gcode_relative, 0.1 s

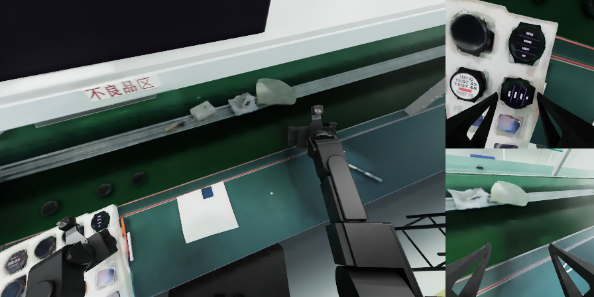R 606 -269 129, 84 -8 -54, 1 -99 16, 99. L 227 376 63, 20 14 -97, 58 -81 0, 68. Base. Camera 219 25 647, 50 1 -86, 0 -100 -1

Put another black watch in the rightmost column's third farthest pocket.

T2 G91 G1 X-2.2 Y-1.1 Z-0.6 A-0.6 B0.8 C0.1 S69.5
